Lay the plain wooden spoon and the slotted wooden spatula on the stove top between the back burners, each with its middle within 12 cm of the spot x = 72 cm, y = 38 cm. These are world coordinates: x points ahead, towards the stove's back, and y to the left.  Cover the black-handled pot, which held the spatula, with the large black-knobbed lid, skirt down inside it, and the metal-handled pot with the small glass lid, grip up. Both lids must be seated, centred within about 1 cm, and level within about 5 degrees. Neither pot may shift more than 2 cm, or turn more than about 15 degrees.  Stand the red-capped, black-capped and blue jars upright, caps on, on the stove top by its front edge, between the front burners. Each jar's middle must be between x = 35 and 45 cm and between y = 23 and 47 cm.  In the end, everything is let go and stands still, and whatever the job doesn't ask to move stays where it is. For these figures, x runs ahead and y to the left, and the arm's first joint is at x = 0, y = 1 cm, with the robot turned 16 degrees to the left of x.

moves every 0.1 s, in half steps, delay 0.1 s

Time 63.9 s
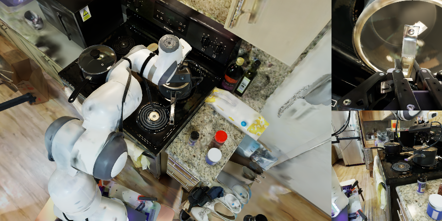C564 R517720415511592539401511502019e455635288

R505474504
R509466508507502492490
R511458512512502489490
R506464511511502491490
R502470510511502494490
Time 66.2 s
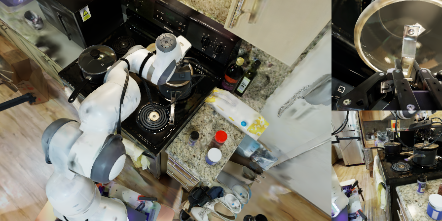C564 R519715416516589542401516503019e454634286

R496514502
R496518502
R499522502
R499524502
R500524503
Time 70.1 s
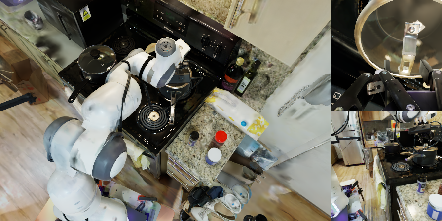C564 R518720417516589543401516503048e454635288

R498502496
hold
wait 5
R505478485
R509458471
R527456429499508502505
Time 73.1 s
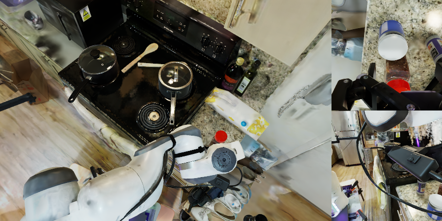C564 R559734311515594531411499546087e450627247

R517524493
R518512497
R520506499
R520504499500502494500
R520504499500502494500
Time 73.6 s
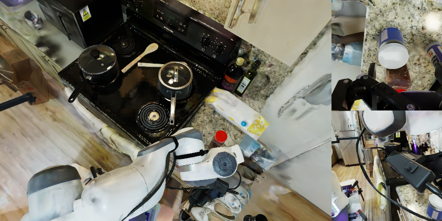C564 R559738309513594530411498546087e451627248

R516504500
R511504502
R505502504
R503500503
hold
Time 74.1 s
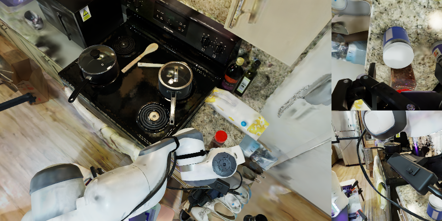C564 R561739309516594530412500547087e452627248

hold
hold
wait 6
R502524507
R508546512
R514578520
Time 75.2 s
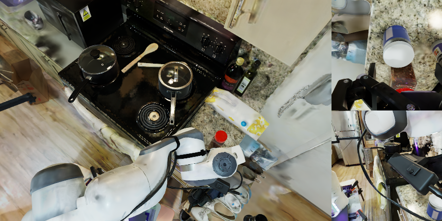C564 R561739310516594531412499547087e453627250

R523600522
R526612525
R529612525493500496500
R530592520493500496500
R528572516493500496500
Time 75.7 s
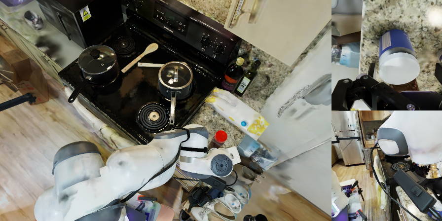C564 R563755315515593533412497547087e461629264

R524550512495498496500
R518536510
R513522506
R510512501
R507504498
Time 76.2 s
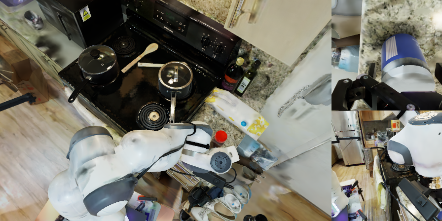C564 R565764317515594531412499547087e466633275

R505502497
R505500497498500499460
R503502497500500500460
R501502498500500500460
R501502498500500500460
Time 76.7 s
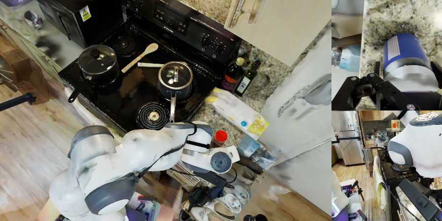C564 R566764317516594531412500547071e466633275

R501502498500500500460
R498502499500500500460
R498502499500500500460
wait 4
R498480499
R498458499
R498444499
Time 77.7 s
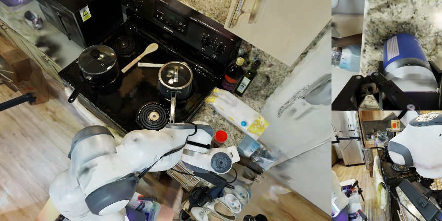C564 R566764317516594531411500546066e466633275

R499432502
R496436505
R491448508
R485462508
R482472506
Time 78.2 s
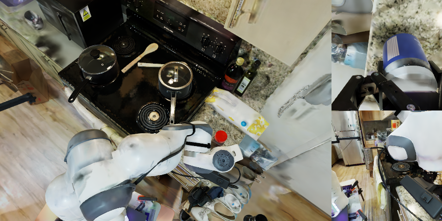C564 R568758316518594529411502546066e465631271

R480478504
R482480506
R483484504
R489490501
R493496499
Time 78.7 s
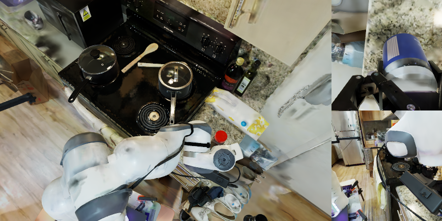C564 R567755317516594531412500547066e463630269

hold
R501504498
R504504501
R504504501
R506504502
R506504500
R506504500
R506504500
R506502500
R506502500
R506502500
R506502500
R507502501
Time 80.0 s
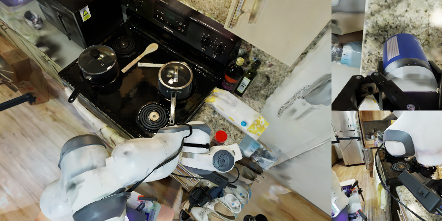C564 R565755317515594531411499547066e462630267

R507500501
R506500502
R504498501
hold
hold
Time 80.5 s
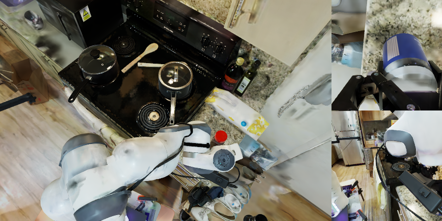C564 R566755317516594531411500546066e463630268

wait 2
R500472500
R500446500
R490398502
R475358502
R428344507505494504490
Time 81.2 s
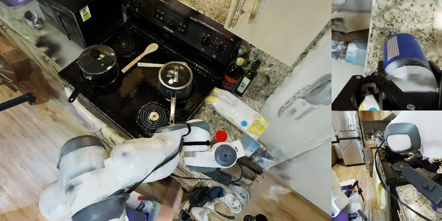C564 R568749318517594528412503546066e461629264

R387346511506488505490
R342390514506482505490
R311434517507476504490
R293478517505474504490
R287502514505474504490
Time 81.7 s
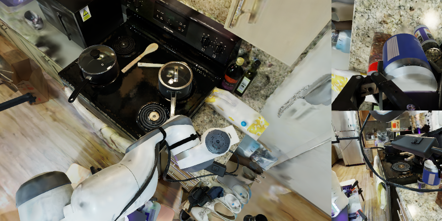C564 R551728323514594530408502538066e448627243

R288512516503474503490
R294514518502474501490
R300512523502474501490
R305512530500474500490
R309512541502472501490
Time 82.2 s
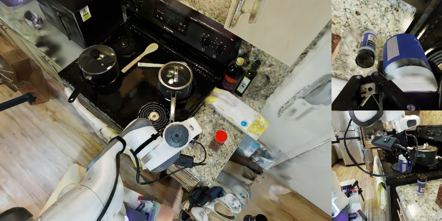C564 R517730330508594533403500522066e435630227

R312512549502472501490
R316514560502472501490
R322514568503474503490
R329514579503474503490
R336516589505474504490
